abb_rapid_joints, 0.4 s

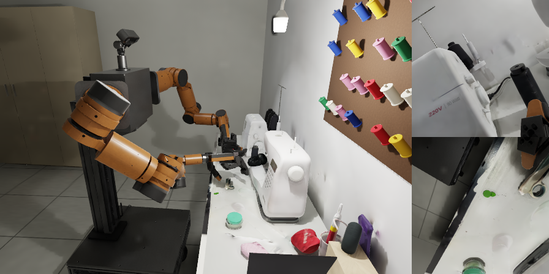R joints 142 -94 -16 56 -36 -76 -77, 452 -46 62, 15 -11 -98, -97 18 -17, 111, tips -94 -60 160, -148 -175 145, -124 -197 143, -37 -90 42, -19 -109 35. L joints -92 -71 -99 90 -86 -69 -18, 536 232 103, 93 17 -32, 23 -96 16, 53, tips -95 74 149, -105 127 153, -81 145 151, -37 91 42, -19 109 34. Camera 456 -1215 715, -10 93 -34, 99 10 0
T_ROB_R: MoveAbsJ [142.4,-94.2,-16.4,56.1,-36.2,-75.8,-76.7], vmax, fine, tool0;
T_ROB_R: g_MoveTo 110.9;
T_ROB_R: Set_thumb [-94.3,-60.2,159.5];
T_ROB_R: Set_index [-148.0,-175.3,145.4];
T_ROB_R: Set_middle [-124.3,-197.4,143.2];
T_ROB_R: Set_ring [-37.4,-90.3,42.0];
T_ROB_R: Set_little [-18.8,-108.9,34.7];
T_ROB_L: MoveAbsJ [-91.7,-70.7,-99.4,90.5,-86.3,-68.6,-18.0], vmax, fine, tool0;
T_ROB_L: g_MoveTo 52.7;
T_ROB_L: Set_thumb [-95.1,73.6,149.3];
T_ROB_L: Set_index [-104.8,127.2,152.6];
T_ROB_L: Set_middle [-80.6,145.4,151.1];
T_ROB_L: Set_ring [-37.0,90.6,42.4];
T_ROB_L: Set_little [-18.8,109.2,34.0];

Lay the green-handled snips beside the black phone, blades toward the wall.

T_ROB_R: MoveAbsJ [139.9,-93.7,-15.5,57.8,-37.5,-82.0,-76.6], vmax, fine, tool0;
T_ROB_R: g_MoveTo 121.2;
T_ROB_R: Set_thumb [-94.2,-56.9,161.5];
T_ROB_R: Set_index [-156.6,-183.4,140.0];
T_ROB_R: Set_middle [-133.0,-206.3,137.4];
T_ROB_R: Set_ring [-37.8,-90.7,41.6];
T_ROB_R: Set_little [-18.9,-109.1,34.8];
T_ROB_L: g_MoveTo 51.9;
T_ROB_L: Set_thumb [-94.9,72.9,149.9];
T_ROB_L: Set_index [-104.9,127.3,152.6];
T_ROB_L: Set_ring [-36.9,90.7,42.7];
T_ROB_L: Set_little [-19.0,109.4,33.7];
